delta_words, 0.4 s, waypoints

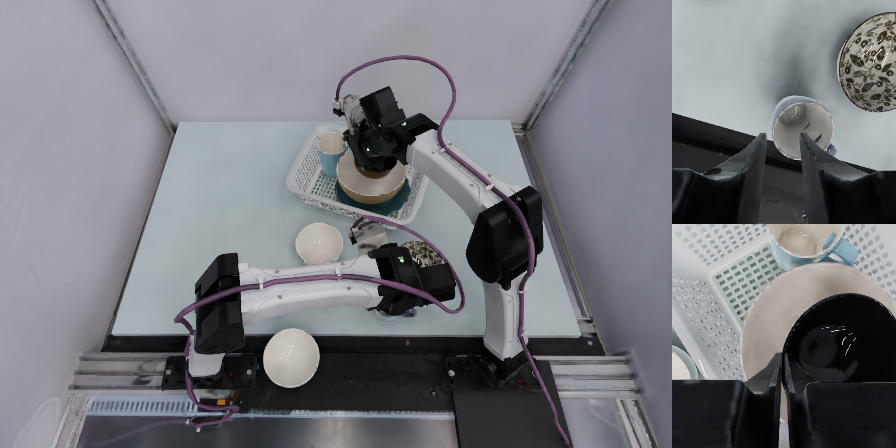R 42 675 576, -41 74 53, 76 -5 65, 3. L 72 709 264, -10 82 56, 94 -11 33, 29. Camera 856, -2 86 51, 100 2 0

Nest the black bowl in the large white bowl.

R down 6 tipnear 1 tipright 1 close 3 L left 3 down 3 near 4 ccw 1 tipleft 2 open 1
